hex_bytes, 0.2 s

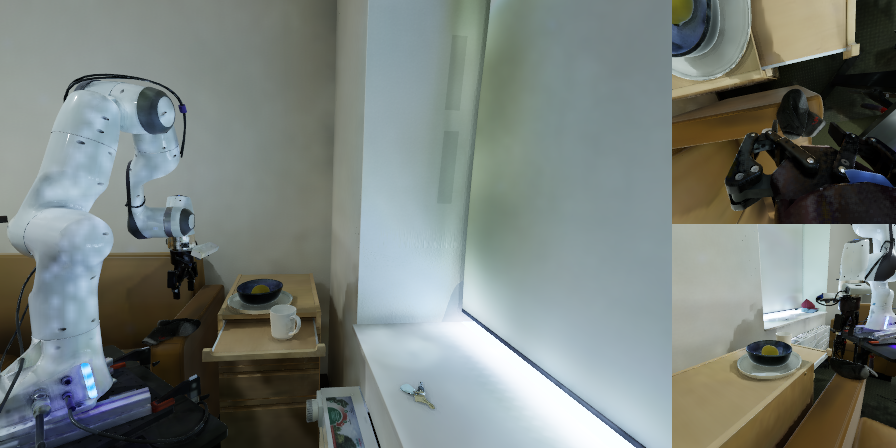R -530 408 1176, 0 100 0, -12 0 -99, 88. Camera 516, 0 13 99, 100 0 0

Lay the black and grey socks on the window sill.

7EA7E88B18007FD79A006
